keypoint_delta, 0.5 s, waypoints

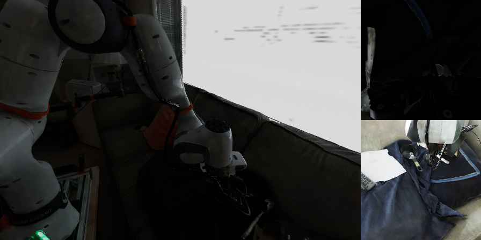R 139 574 472, 12 99 9, -79 4 61, 17. Camera 738, -1 45 90, 100 2 0

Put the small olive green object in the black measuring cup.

R615487536493498513528495500
